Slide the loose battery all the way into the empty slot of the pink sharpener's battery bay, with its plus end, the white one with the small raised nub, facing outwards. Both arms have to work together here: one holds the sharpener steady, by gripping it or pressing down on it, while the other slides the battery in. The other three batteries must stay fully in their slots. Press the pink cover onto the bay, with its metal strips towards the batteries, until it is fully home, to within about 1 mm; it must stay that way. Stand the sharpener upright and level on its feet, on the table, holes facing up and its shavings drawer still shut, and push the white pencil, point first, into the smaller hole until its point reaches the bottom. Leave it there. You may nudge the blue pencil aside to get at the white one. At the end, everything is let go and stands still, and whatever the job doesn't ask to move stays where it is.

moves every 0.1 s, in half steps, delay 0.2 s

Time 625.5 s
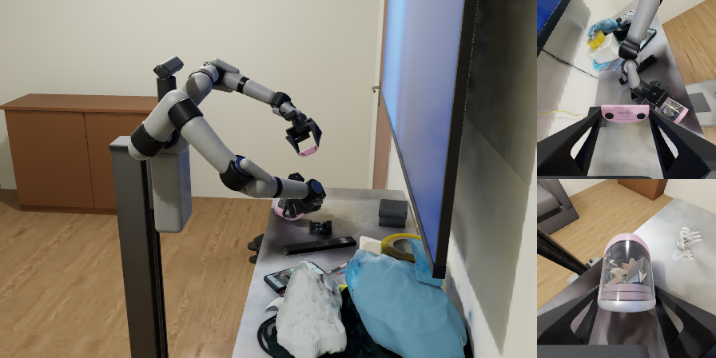C520 R520702720454566560579500561076e478636637 L534646726520557420413548512070e447592799

R497446500517502511490 L497492489503496511500
R506426492532510516490 L495482480504494516500
R513424482542518515490 L493480476508494520500
R514434472547522516490 L493476473507494521500
R512446469544524516490 L493476470507494521500
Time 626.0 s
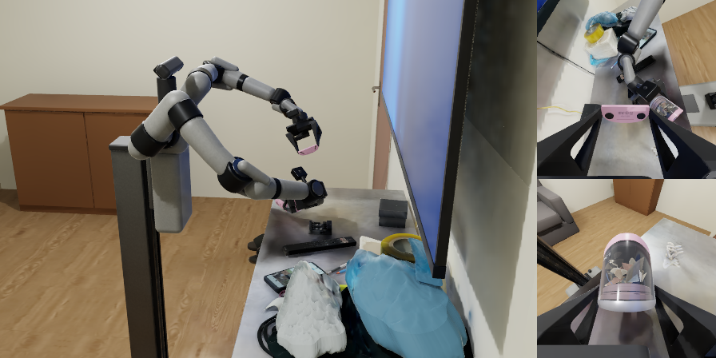C520 R521693720453553571582498557076e476637634 L534645725518562424408539509070e446591799

R514444472545526515490 L495476472508494520500
R516440473545526512490 L495474469507494518500
R519438473545526512490 L493476470505494520500
R517440472545526512490e458544477 L493478470505494520500
R517440472547526513490e456546481 L496482467507494521500
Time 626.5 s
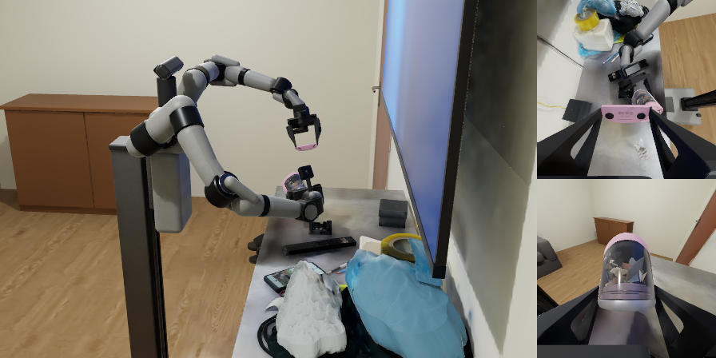C520 R524680713466516593593493536076e467644624 L532640720510571430402518504070e449589797

R516442473547526513490 L496486467507492521500
R514442472545526515490 L497496469506494514500
R519436468545528512490 L503508475503496509500
R517446472535522507490 L504514482e523522497
R513458479528516506490 L506516489e517522500
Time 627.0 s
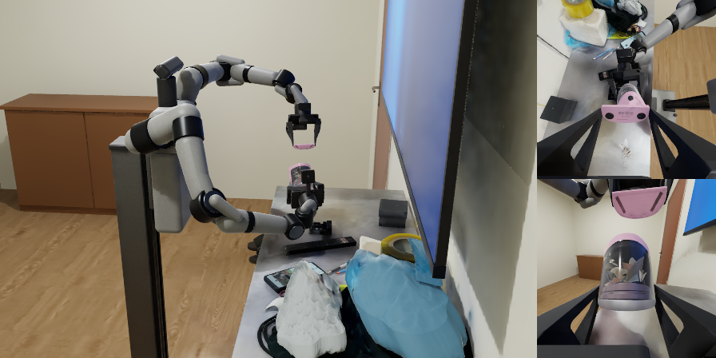C520 R528667706488476596599497511076e458653620 L530638713502576435400501499070e455589794

R509472489516510502490 L503520492
R507480493507504499490 L500522492
R506484494 L500520492
R503484494e496506501 L503520492
R506484494e496506501 L501516493
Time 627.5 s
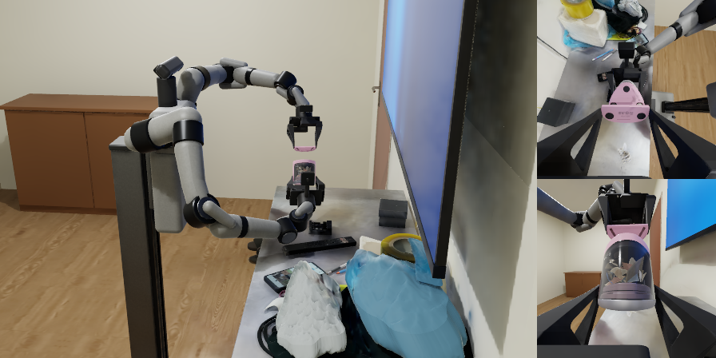C520 R530662704499462592600501502076e454657619 L530639710501575434400500498070e458592794

R501486499 L501510496
R499494501 L501508499
R499494501 L503506500
R499494501 L503506500
R499496501 L503506500
L503506500
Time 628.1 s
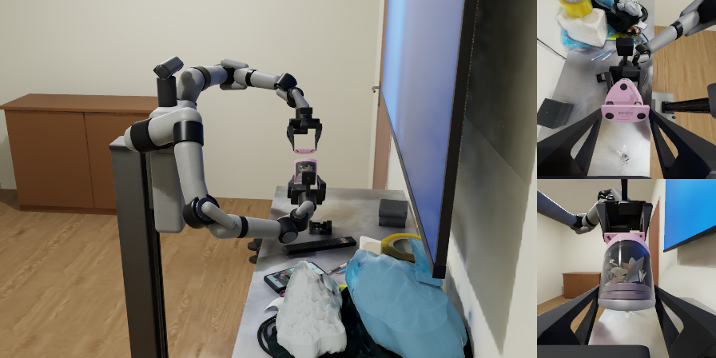C520 R531661703500461592600501501076e453657619 L530641709501575434400500498070e458592794

L501504499
hold
hold
hold
hold
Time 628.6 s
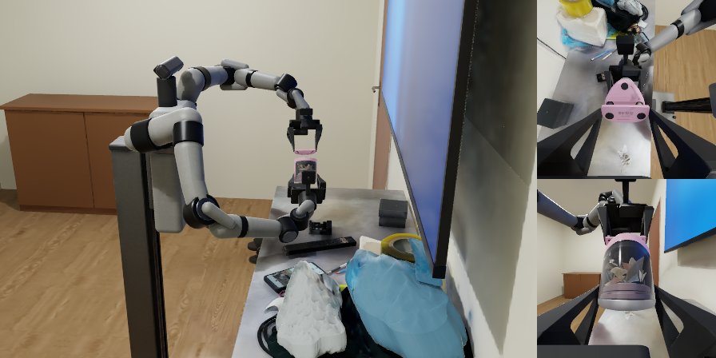C520 R531660703499460592600500501076e453658619 L530641709501575434400500498070e459593794

L501506499
L503512497499500501500
L501516496499500504500
L501516496497500506500
L506510500
L504506501
hold
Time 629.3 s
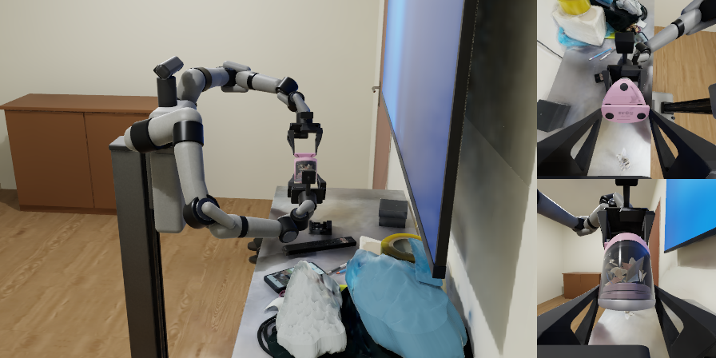C520 R531660703499461592600500501076e453658619 L530644708499575434400498498070e460594793

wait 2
L501506501497500500500
L501512501496500499500
L500512503
L500512506
L500512506
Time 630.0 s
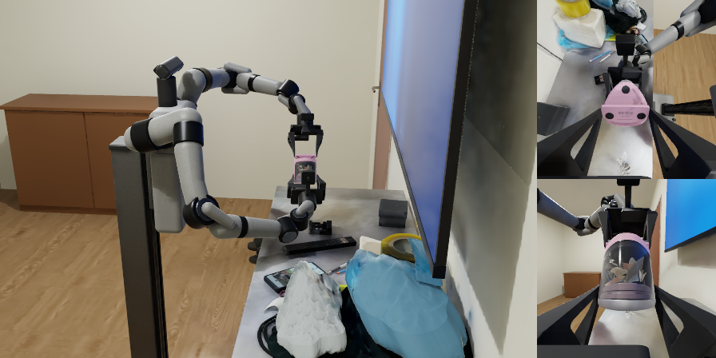C520 R530661703499461592600500501076e453658619 L531645707499573432400498500070e460596793

L500514508504498501500
L498514510508498500500
L497516511513498502500
R501496499 L497516511514498503500
R501494499 L500514511508498503500
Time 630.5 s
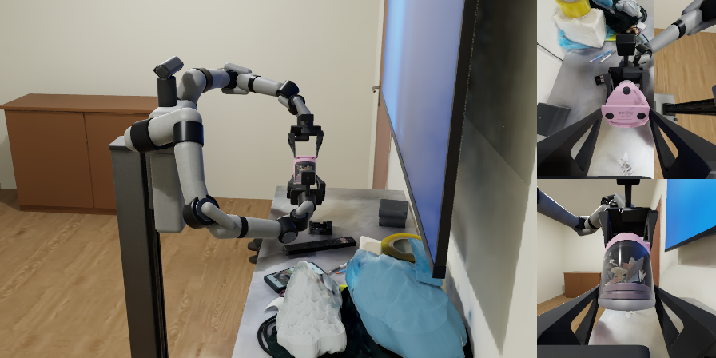C520 R530661703499461592600500502076e453658619 L531646707500574433400500500070e461596793

R501494499 L500512511506496503500
R501496499 L498512513504496504500
R501496499 L498512513
R501496499 L498512513
R501496499 L500512511
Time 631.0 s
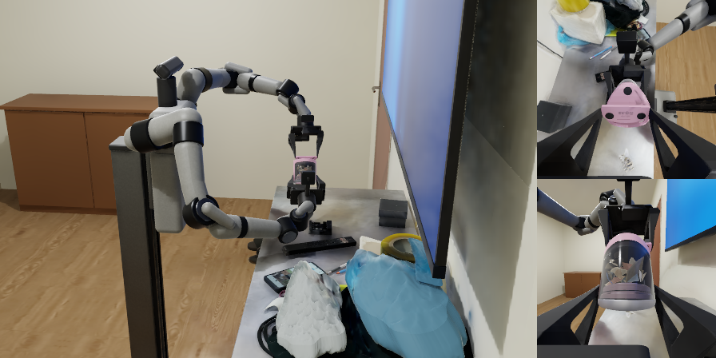C520 R530661703499461592600501502076e453658619 L531646707501576435400500499070e461596793

R501496499 L500512511
R501496499 L500512511
R501496499 L498512510
R501496499 L498512513
R501496499 L498512513
R501496499 L498512513
L498512513
L498512513
L499504507500498503500
L497494503499498501500
L497488506496498501500
L496486510
R500504503 L497496511
R500508500 L498506510
R500508500 L500506508
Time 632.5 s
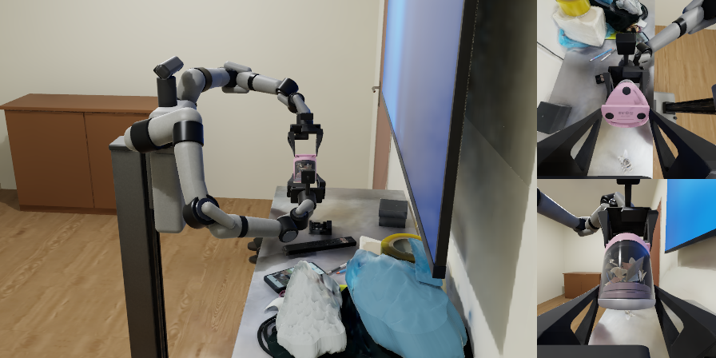C520 R530660703498460592600500501076e453657619 L531645707500575434400500499070e461595793

R500508500 L499506507
R500508500 L499506507
R500508500 L499506507
R500508500 L499506507
R500506500 L499506507
R497504503 L499504504
R497502503 L499504501
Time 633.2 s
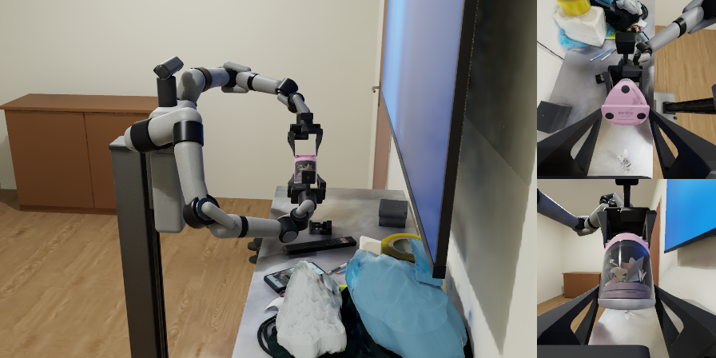C520 R530660703499461592600500501076e453658619 L531645707501575434400500499070e460595793

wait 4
L499504504497498503500
L499508507494498503500
L497508503
R501496499 L497510500
R501494499 L499506499
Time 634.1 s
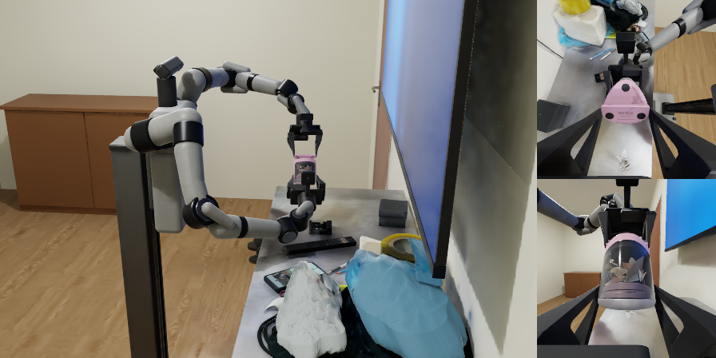C520 R530661703499461592600501502076e453658619 L530646708500574433400499499070e460595794

R501494499 L497506500
R501494499 L499506501
R501494499 L499506501
R501494499 L499506501
R501494499 L499506501
R501494499 L499506501
R501494499 L499506501
R501494499 L499506501
R501494501 L499506501
R501494501 L499506501
R500496500 L499506501
R500496500 L499506501
R501496501 L499506501
R501496501 L499506501
L499506501
L499506501
L499496501501500501500
L500488500501500499500
L501484504
L500484506
R499508499 L501492504
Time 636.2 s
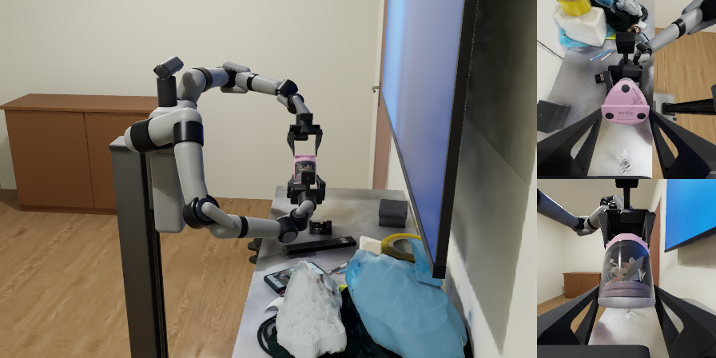C520 R530660703499461592600500501076e453658619 L530645708501574433400500499070e459595794

R499508499 L500498500
R499508499
R499508499
R499508499
R499508499
R499506499
R497508503 L500496497
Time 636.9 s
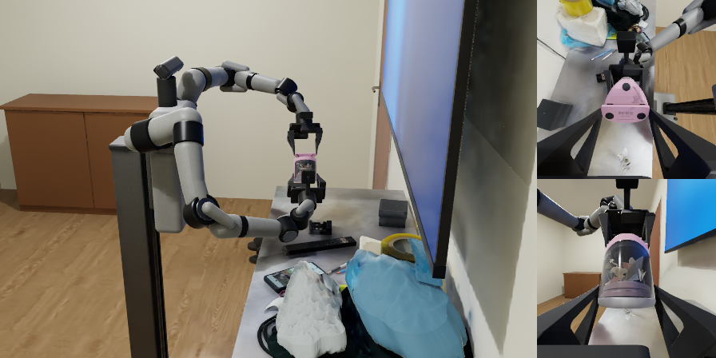C520 R530660703499460592600499501076e453658619 L531644709501574433400500498070e459594794

R497514503 L500494497
R497514503 L500494497
R497514503 L500494497
R497512503 L501494499
R499508501 L501496499
R499506501
R499504501
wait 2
L500502497501500499500
L500508494503500500500
L501510493506500500500
L500512492508500500500
L500512494510500499500
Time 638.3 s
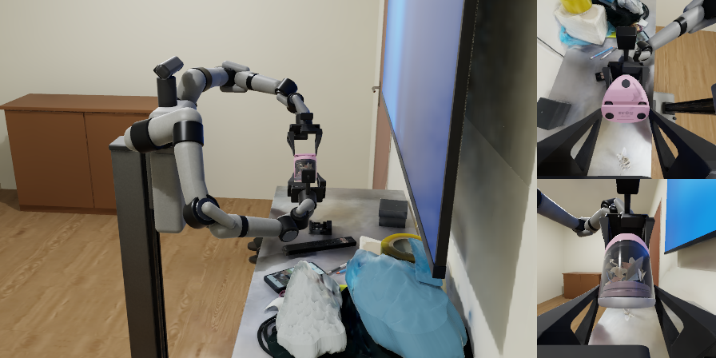C520 R530659703499460592600499501076e453658619 L530646709501575434400499498070e459594794

L499510496510500499500
R501496499 L500508497506500500500
L500504497
L500504497
L499504496
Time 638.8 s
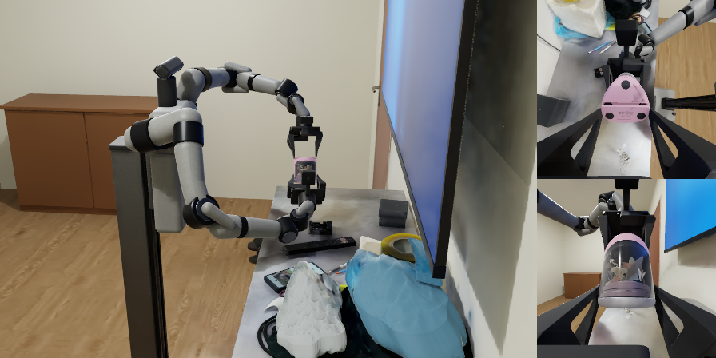C520 R530661703499461592600500501076e453658619 L530648709501579438400499497070e461595793

L499504496
L499502496
hold
hold
L499500499500502500514
L499500499500502500512
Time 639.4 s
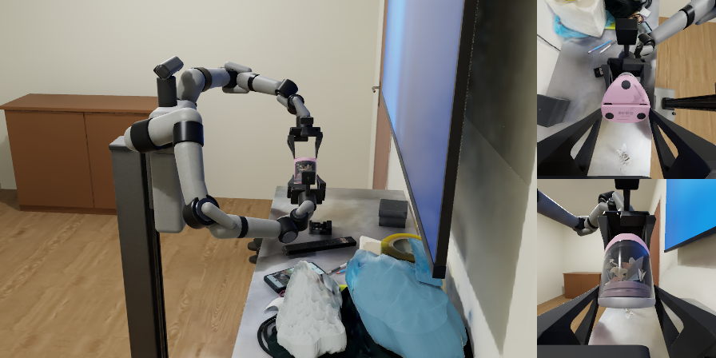C520 R530661703499461592600500501076e453658619 L531648709501579439400499497070e461595793

L501500501500500500508
L504498504
L503498503
hold
L501494507
L501490510
L500486514524500499500
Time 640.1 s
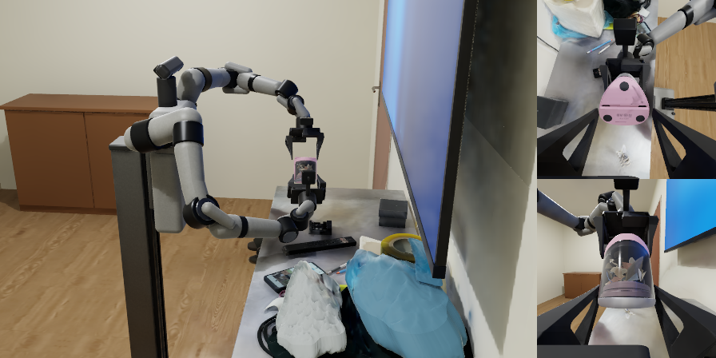C520 R530660703499461592600500501076e453658619 L530648708500579439400498498081e462595792

L501480518545502498500
L503476503530504496500
L501486493507502499500
hold
L501504504
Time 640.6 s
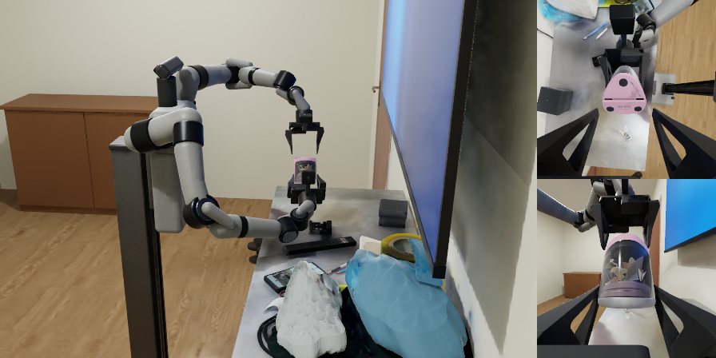C520 R530660703499461592600500501076e453658619 L530644710501589455400501500081e464591789

L500504503
L500504503
hold
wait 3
L500500500500500500460
L500502500500500500460
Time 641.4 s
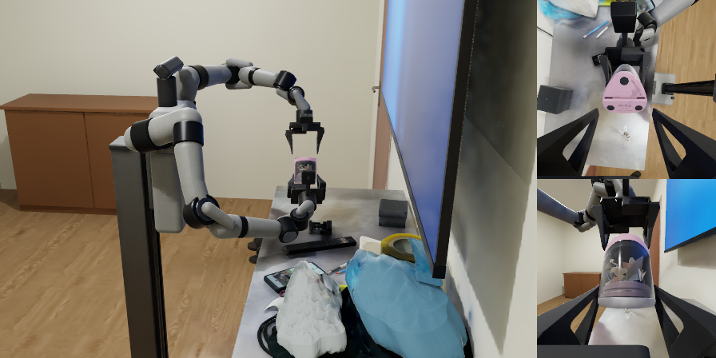C520 R530660703499461592600500501076e453658619 L530644711501590456400500499081e464591789

L500502500500500500460
L500500500500500500473
L500500500500500500489
hold
hold
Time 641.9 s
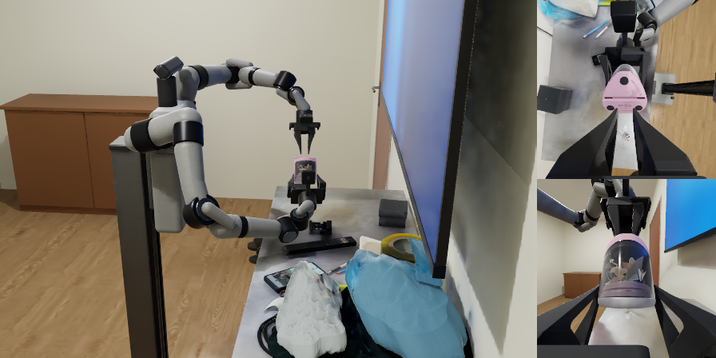C520 R530660703499461592600500501076e453658619 L530644711500590456400500499020e464591789

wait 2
L501510499
L503518500499498501500
L501516499
L500512494
L502510490
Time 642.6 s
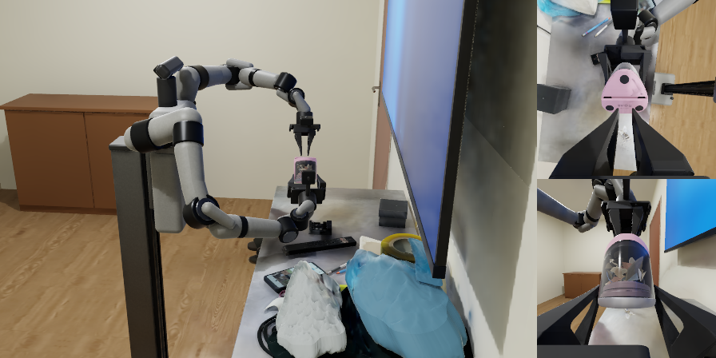C520 R530660703499461592600500501076e453658619 L530646711500590456400499498019e464592789

L500514489
L499516487
L499514490
L499516490
L499510493
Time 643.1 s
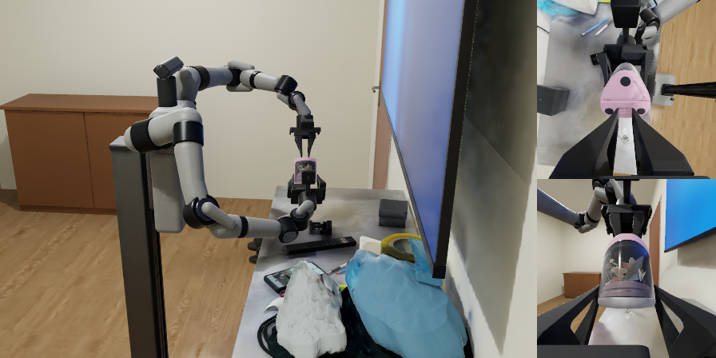C520 R530660703499461592600500501076e453658619 L530649710500589455400499498019e465593789

L499508496
L499506496
L499506496
L499506496
L499506496
L499506496
L499506496
L497504497
L497504497
L497504497
L497504497
L497504497
L497492503
L497482508
L497464517
L500448523
R501506496 L503460517
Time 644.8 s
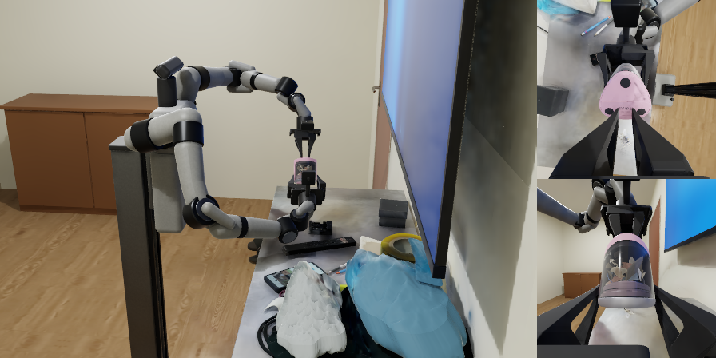C520 R530660703499461592600500501076e453658619 L530649710500589455400499498019e465593788

R501510493 L504474507
R501510493 L501488501
R501510493 L501490501
R501508496 L501490501
R500506497 L500488500
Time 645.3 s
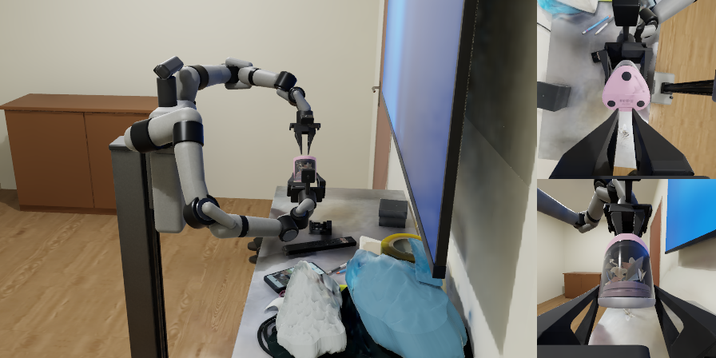C520 R530659703498460592600499502076e453658619 L530645713500590456400499498019e463591789

L500490500
L500492500
hold
hold
hold
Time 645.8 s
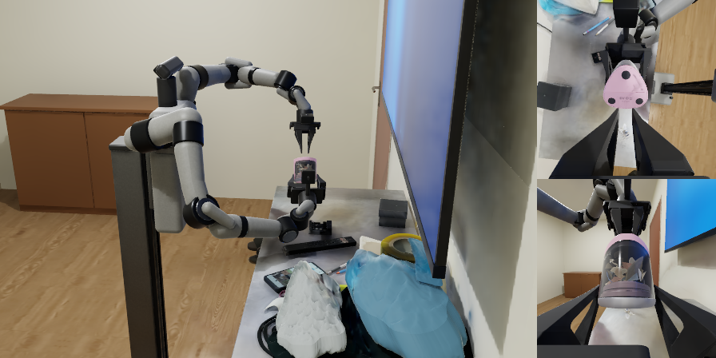C520 R530660703499461592600500501076e453657619 L530644713500590456400499498019e463590789

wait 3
L501498501
L500494503
R510504496489500494490 L501492504
R521510490475498488490 L500490506
R534512483459496481490 L500490506
R545510478451496478490 L501490507
R548510475446494477490 L501490504
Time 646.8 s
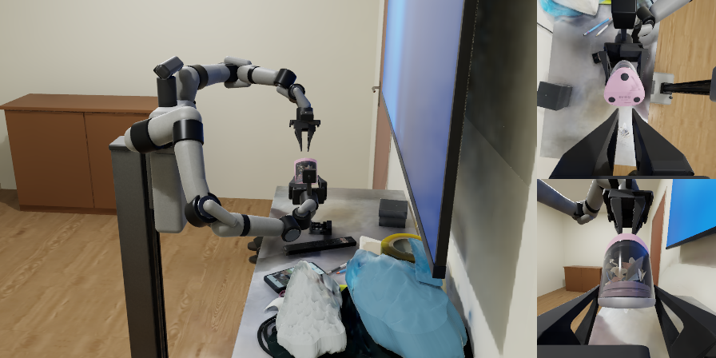C520 R532662702496470595600495503076e455655618 L530643714500590456400499498019e462590789

R548508478446494477490 L501490507
R548508478446496477490 L503490509
R548506481448496476490e532456507 L504490510
R547508482449494477490e532458513 L504492510
R547510482451494478490 L503492511
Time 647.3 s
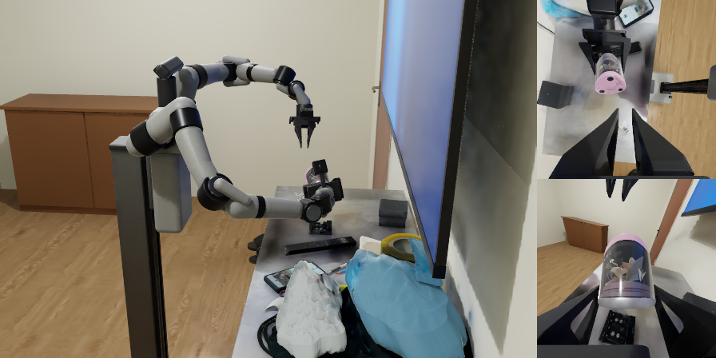C520 R543668695490518598597480513076e464641617 L530640715500590456400499499019e461588790

R547510482448494478490 L503494514
R548508481448496478490 L503494514
R547506482449496477490 L504496516
R547510482449494477490 L506496514
R550510479449496477490e527468530 L506496514
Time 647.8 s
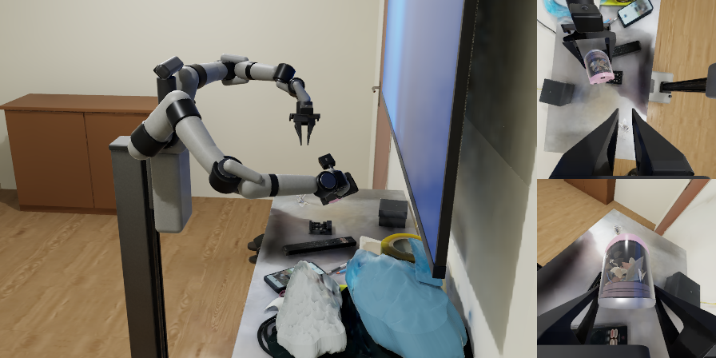C520 R553673690493561579591471530076e472630621 L530638717499590456400499499019e459587790

R550508479449496477490e522472531 L506498514
R548506481449496477490 L504498516
R550502482449496477490 L504500516
R551504481449496477490 L506500517
R551506478448496476490 L506502517
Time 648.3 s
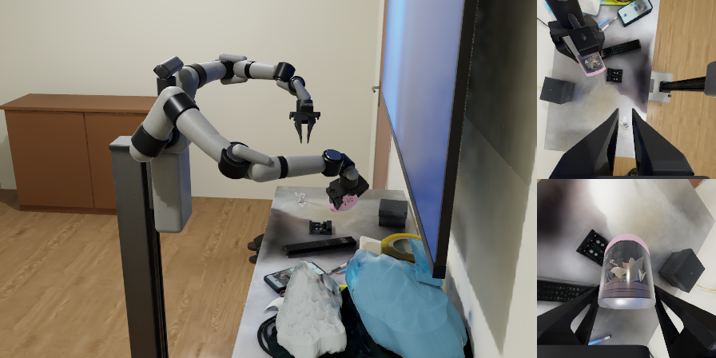C520 R564678683504590543583473548076e478622628 L530638720499589455400498499019e458587791

R551504481449496474490 L506502517
R554500483451494473490 L506502517
R555500482449494474490 L506502517
R554500481449496474490e515500555 L506504517
R552500485451494473490e514506557 L506504517
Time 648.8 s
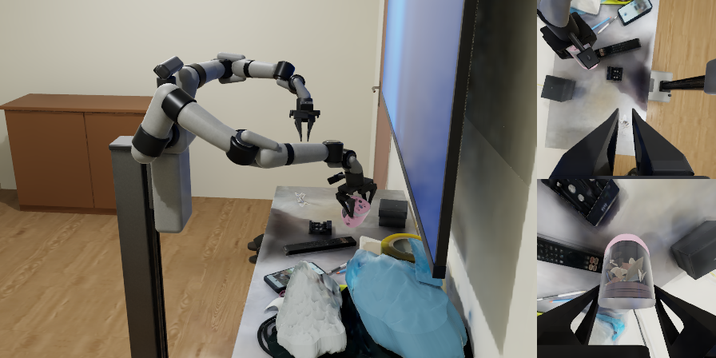C520 R574683676521598499576485563076e482616639 L530637722499589455400499499019e456586792

R548508483451494476490 L506504517
R544522485454496478490 L505506520
R543528489459496478490 L505506520
R527532504477496486490 L505506520
R510532516496496493490 L507506518
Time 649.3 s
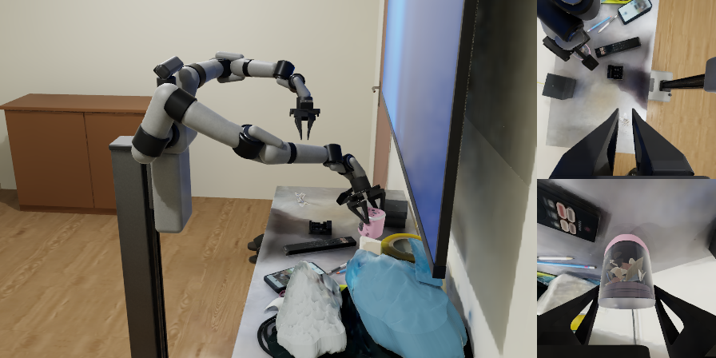C520 R586687668539582459572501570076e485617654 L531636725499589455400499499019e455585793

R507522513e500520511 L507506516
R507514504 L506508514
R507506501 L506508511
R506500506 L504506510
R504498504 L504506507
